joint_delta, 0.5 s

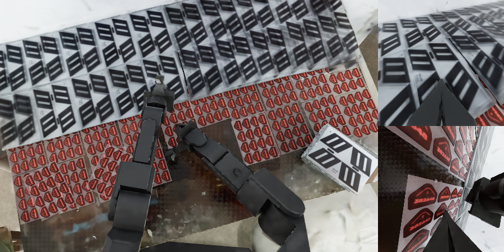R joints -49 3 71 -53 40 26 5, 568 100 11, 57 53 -63, 44 45 78, 0. L joints 46 0 -6 30 4 -2 -20, 702 169 17, 81 -7 -58, -8 -100 0, 0. Camera 178 34 1373, 28 2 -96, 8 -100 0

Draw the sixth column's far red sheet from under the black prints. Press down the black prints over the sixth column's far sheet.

R569581499317477550582500 L496499501505502500491500
